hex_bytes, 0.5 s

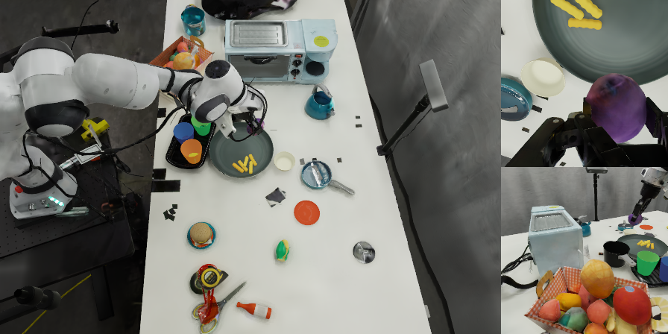R 23 1043 701, 32 94 9, -51 9 86, 53. Camera 1207, 1 89 46, 100 -1 0

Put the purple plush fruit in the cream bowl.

7284D892A858772A04D8B
